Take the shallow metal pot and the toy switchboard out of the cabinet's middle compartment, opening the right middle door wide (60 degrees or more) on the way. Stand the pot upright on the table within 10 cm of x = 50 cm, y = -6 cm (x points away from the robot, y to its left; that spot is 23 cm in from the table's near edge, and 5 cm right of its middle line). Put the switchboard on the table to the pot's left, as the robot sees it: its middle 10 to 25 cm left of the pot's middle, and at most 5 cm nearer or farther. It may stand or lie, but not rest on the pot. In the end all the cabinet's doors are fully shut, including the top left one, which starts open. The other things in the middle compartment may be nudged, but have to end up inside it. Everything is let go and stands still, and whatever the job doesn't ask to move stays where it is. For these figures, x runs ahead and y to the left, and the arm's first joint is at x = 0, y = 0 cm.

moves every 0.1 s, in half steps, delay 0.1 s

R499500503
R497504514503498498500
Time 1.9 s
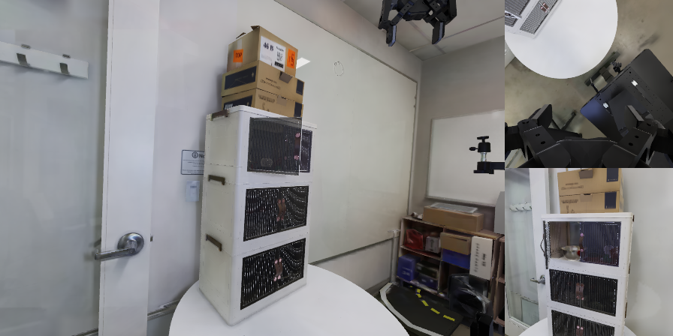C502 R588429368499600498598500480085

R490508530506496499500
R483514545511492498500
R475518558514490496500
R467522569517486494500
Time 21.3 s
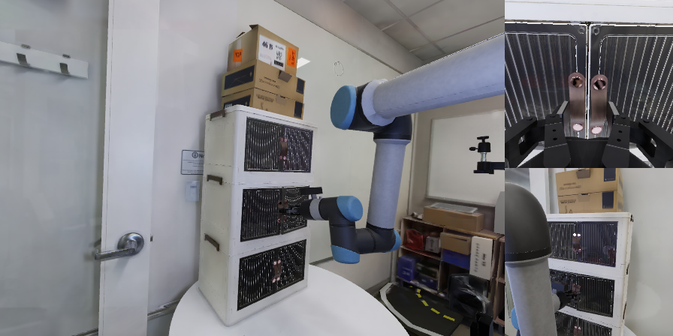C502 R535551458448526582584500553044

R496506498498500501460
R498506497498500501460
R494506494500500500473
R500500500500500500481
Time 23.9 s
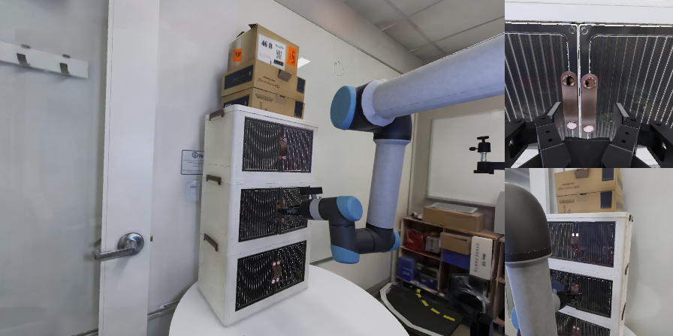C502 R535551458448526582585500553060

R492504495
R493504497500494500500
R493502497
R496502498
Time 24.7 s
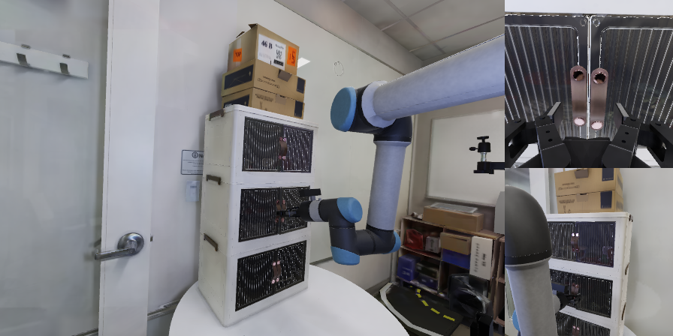C502 R533552457445526579582500557060

R497498507
R495496508
R494498506
R494498506
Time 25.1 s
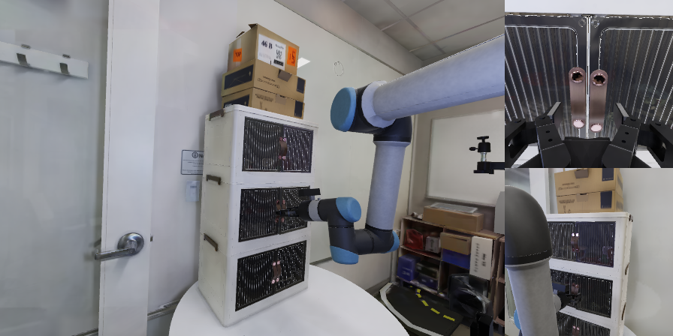C502 R532552458445526579582500557060

R494498506
R496498505
R496498505
R496498505
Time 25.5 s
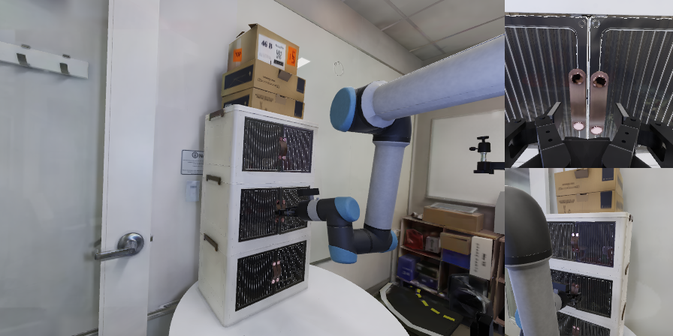C502 R532552459445526579582500557060

R496498505
R497498502
hold
hold
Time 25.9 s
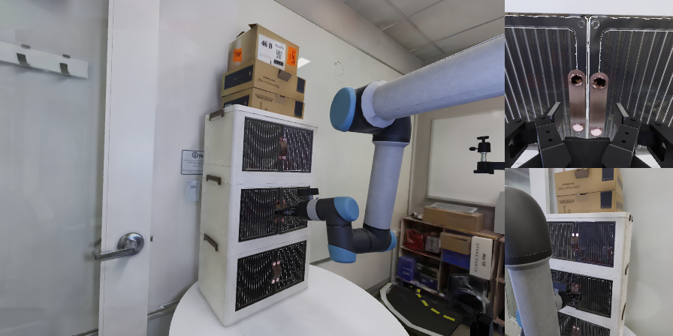C502 R531552460445526579582500557060

hold
R498498501500498500460
R498498501500498500460
R499498503500500500460
R502498503500500500460
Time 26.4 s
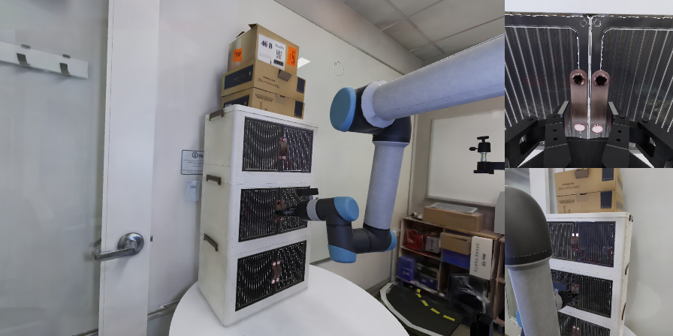C502 R531552459444526579582500558041

R501498502500500500460
R501498502500500500460
R501498502500500500460
hold
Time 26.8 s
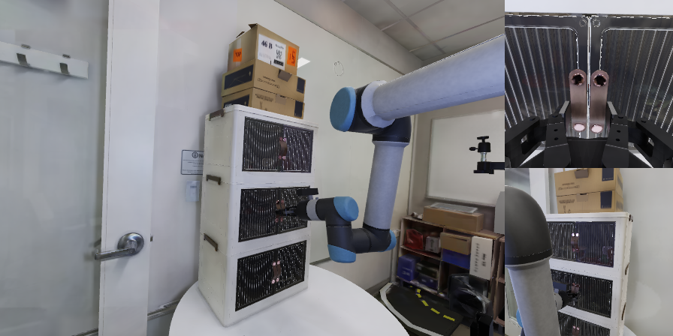C502 R531552460445526579582500557040

hold
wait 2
R503498505
R504498510500498500490
R505498509
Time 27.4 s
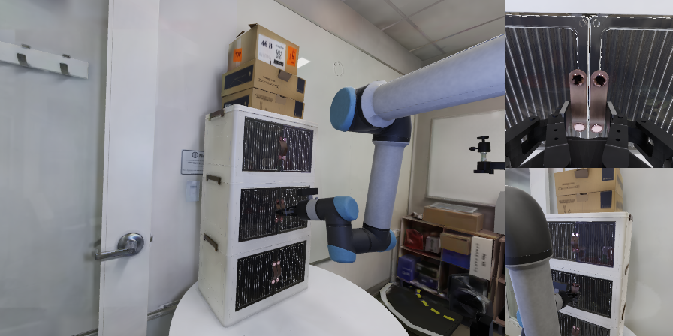C502 R531552460444526579582500558040

R506498510
R510498513502498499490
R511498514
R513498513
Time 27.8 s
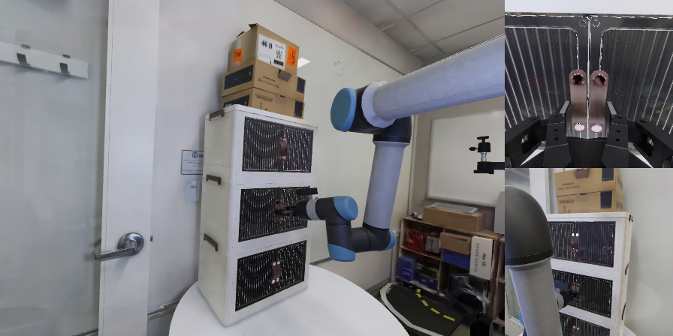C502 R530552461442526577580500560039

R514498515
R515498517500502500490
R515498517
R514498515501500502490
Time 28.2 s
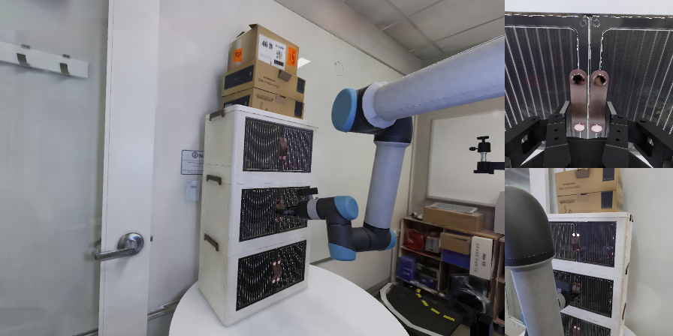C502 R531552461442526577580500560039

R515498517
R515498517
R515498517
R515498517502500499490
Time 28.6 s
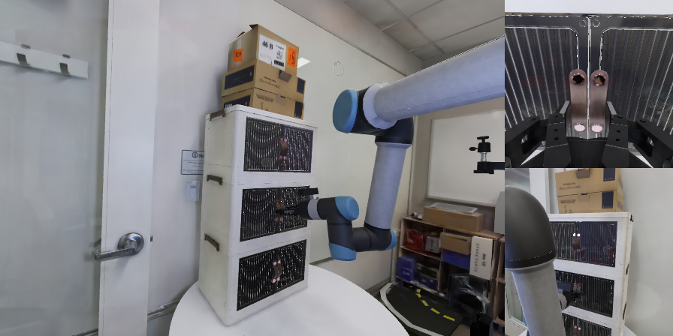C502 R531552462441526576579501561039

R512498516
R512498516
R512498516
R512498516
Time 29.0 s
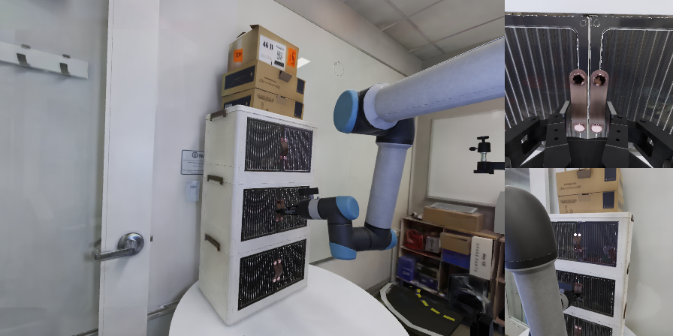C502 R532552463440526576579500562039

R511498514500500500490
R510498513
R511498510
R511496510
